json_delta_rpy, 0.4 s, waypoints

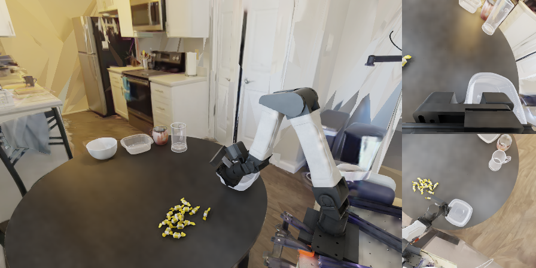R 384 -130 44, 68 -31 -66, -7 -93 36, 14. Camera 52 578 625, 51 -76 -41, -83 -56 0

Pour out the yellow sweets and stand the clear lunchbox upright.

{"arm": {"position": {"x": -5.8, "y": -0.3, "z": -12.6}, "rotation": {"roll": -1.4, "pitch": 0.6, "yaw": 0.6}, "grip": 0.00}}
